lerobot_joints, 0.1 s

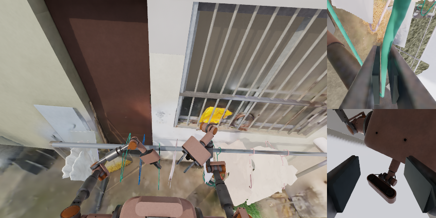R joints 164 -88 -99 -84 130 108 137, 238 -119 1765, -69 70 -17, -63 -70 -33, 47. L joints -138 -82 146 -99 -84 84 -63, 364 -1 1430, -37 -63 -68, -6 -71 70, 7. Camera -49 -1 2470, 71 -2 -71, 1 -100 4
{"right_j1.pos": 163.7, "right_j2.pos": -88.4, "right_j3.pos": -98.5, "right_j4.pos": -83.8, "right_j5.pos": 130.0, "right_j6.pos": 108.4, "right_j7.pos": 137.0, "right_grip.pos": 60, "left_j1.pos": -138.3, "left_j2.pos": -82.1, "left_j3.pos": 146.0, "left_j4.pos": -99.2, "left_j5.pos": -83.8, "left_j6.pos": 83.6, "left_j7.pos": -63.1, "left_grip.pos": 9}

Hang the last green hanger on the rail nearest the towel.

{"right_j1.pos": 163.7, "right_j2.pos": -88.4, "right_j3.pos": -98.5, "right_j4.pos": -83.8, "right_j5.pos": 130.0, "right_j6.pos": 108.4, "right_j7.pos": 137.0, "right_grip.pos": 58, "left_j1.pos": -137.0, "left_j2.pos": -81.6, "left_j3.pos": 147.0, "left_j4.pos": -101.3, "left_j5.pos": -79.9, "left_j6.pos": 82.2, "left_j7.pos": -62.2, "left_grip.pos": 0}
